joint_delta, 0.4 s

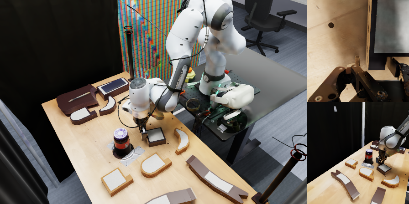R joints 26 29 -15 -125 17 152 13, 543 89 17, -2 1 -100, 28 96 0, 54. Camera 882 754 940, -38 -63 -68, -85 52 0

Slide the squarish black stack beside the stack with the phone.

R500501500501500501499496
